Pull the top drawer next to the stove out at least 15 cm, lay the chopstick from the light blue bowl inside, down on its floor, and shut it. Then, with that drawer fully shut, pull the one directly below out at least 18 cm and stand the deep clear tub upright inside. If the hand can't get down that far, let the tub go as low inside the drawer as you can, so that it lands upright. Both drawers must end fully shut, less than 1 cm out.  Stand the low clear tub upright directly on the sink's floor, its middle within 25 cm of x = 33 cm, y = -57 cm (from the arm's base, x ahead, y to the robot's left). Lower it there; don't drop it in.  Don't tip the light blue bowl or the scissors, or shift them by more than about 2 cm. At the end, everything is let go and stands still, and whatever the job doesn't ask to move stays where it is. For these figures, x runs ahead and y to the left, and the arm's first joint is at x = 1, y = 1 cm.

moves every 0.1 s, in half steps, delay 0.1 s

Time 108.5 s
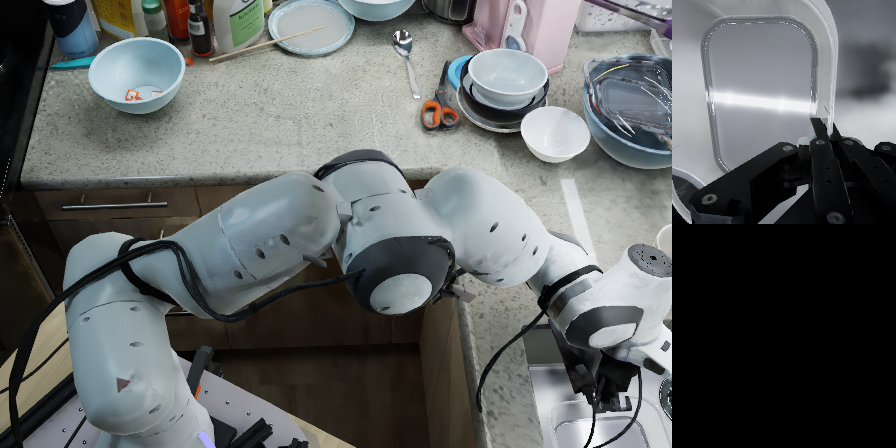C554 R614815384501598480492520598004e516685383

hold
hold
hold
hold
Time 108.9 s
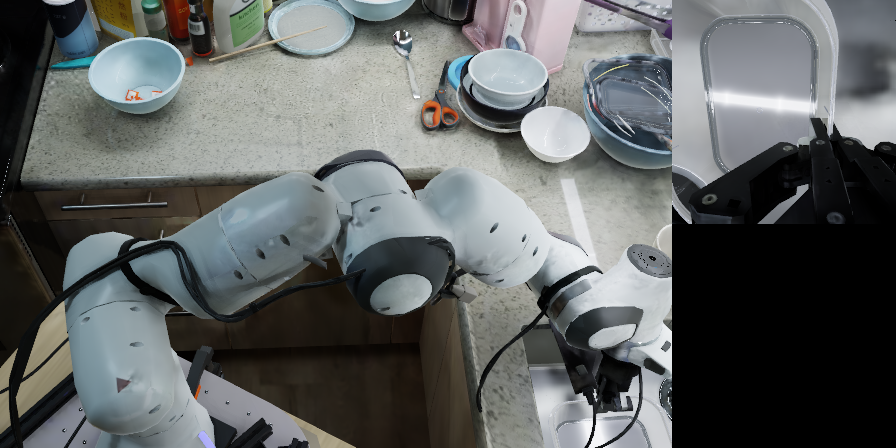C554 R615815384502598480492520598004e516685383

hold
hold
hold
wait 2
R496500498499500502536
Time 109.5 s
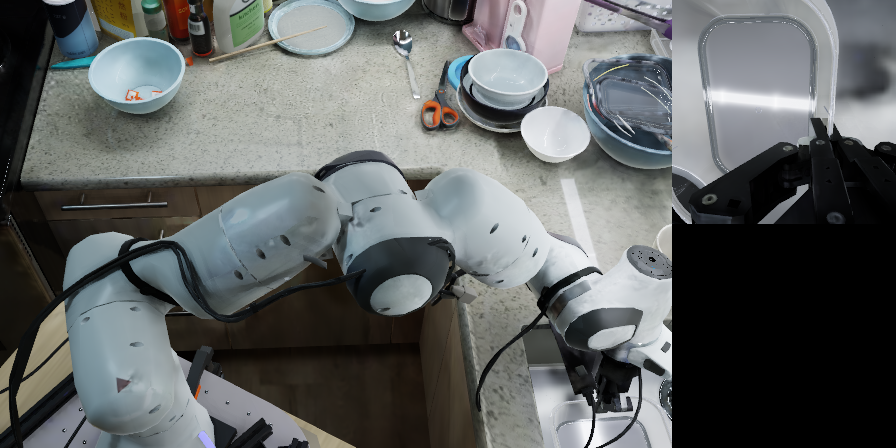C554 R615815385502598481492519598004e516685383

R496500498499500502536
R498500499497498501535
R500498500497498501525
R501494503498498499515
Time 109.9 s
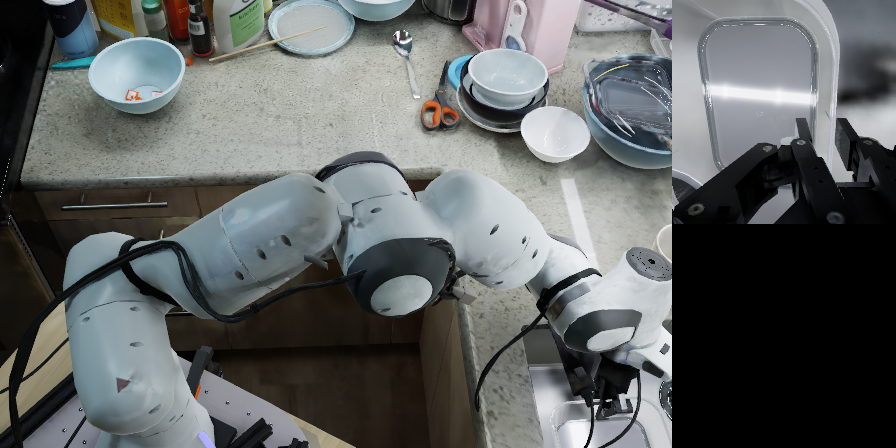C554 R614816384501598481493519598035e516685383

R501494503498498499505
R502494501
R500494500
R501494498
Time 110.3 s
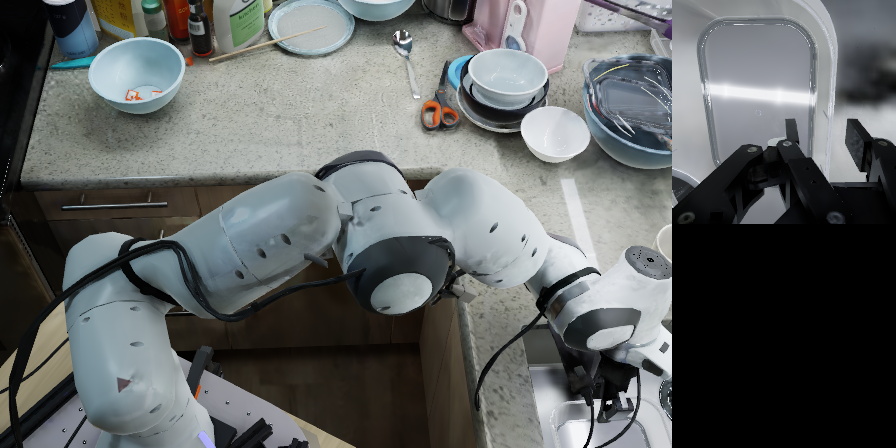C554 R614816385502598480492520598040e516685384

R501494498
R501496498
R498496499
hold
R498462499
R498426499
R496388500499500502522
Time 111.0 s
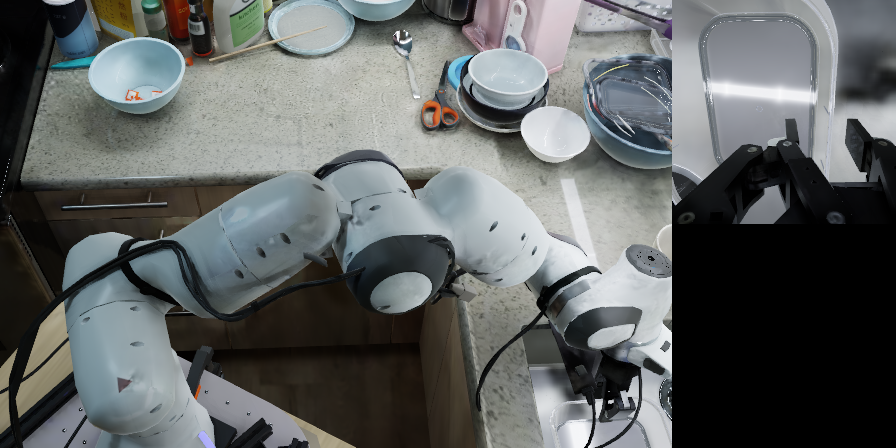C554 R616813385503598480492520598040e515683384

R486362497500500504522
R475350497499500506540
R470348494498500508535
R465394494498500508526
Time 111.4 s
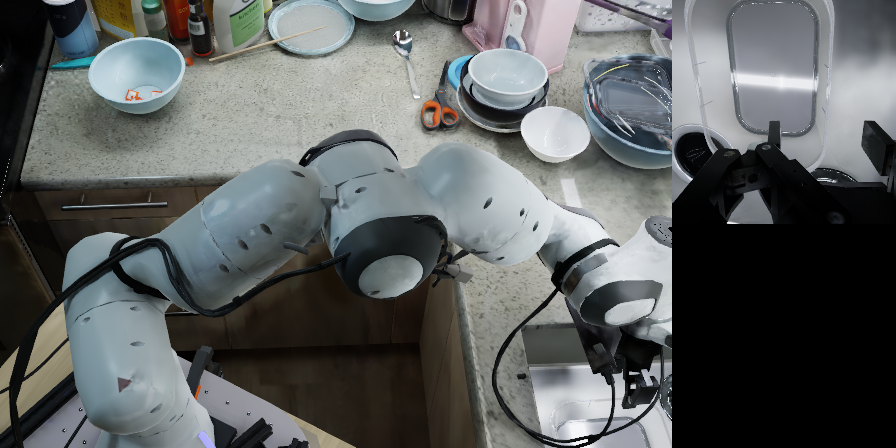C554 R619793385505598481493520598072e512674383

R465440494498498508516
R466482492498498508506
R470506492496498507500
R474510494497498505500
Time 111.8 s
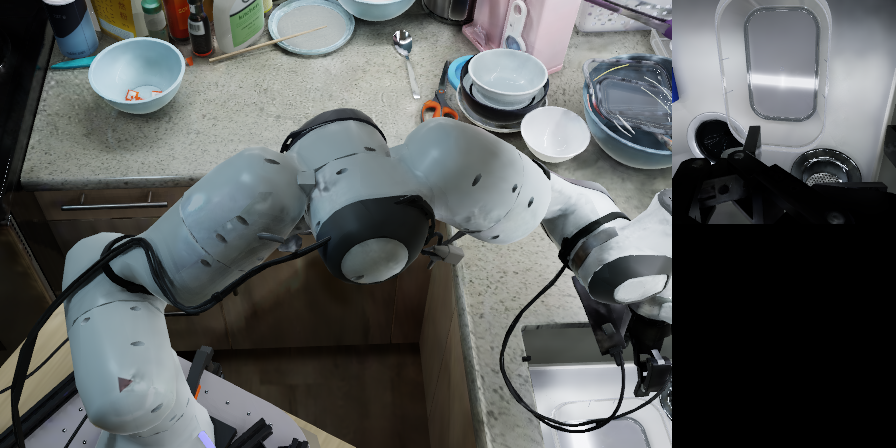C554 R617785385504598481493519598088e508667382

R480506495
R486500497
R492496498
R496492498
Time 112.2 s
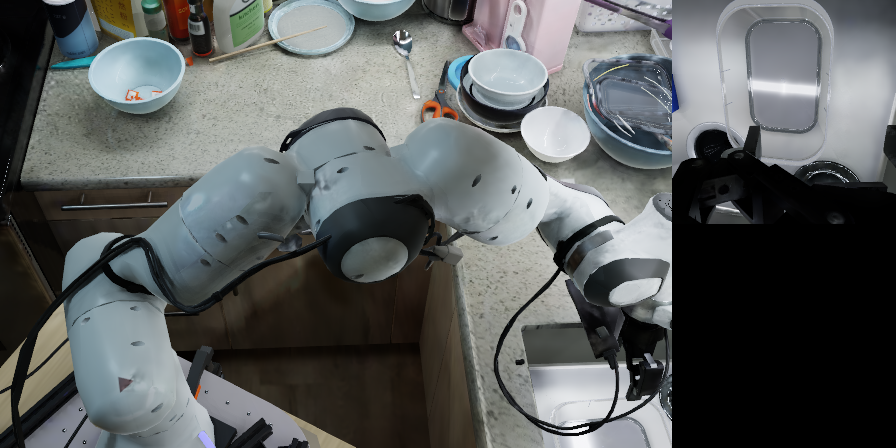C554 R615786384502598480492520598088e508666382

R498494499
R498496499
hold
hold
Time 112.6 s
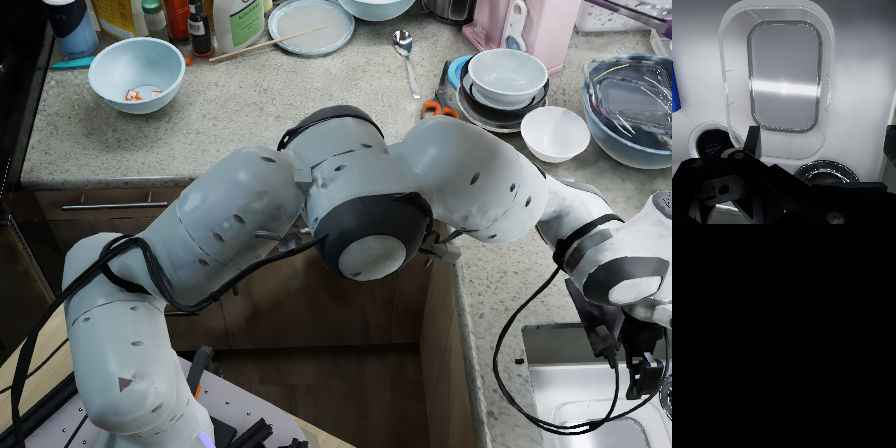C554 R614785384502598480492520598088e508665382

hold
hold
hold
hold
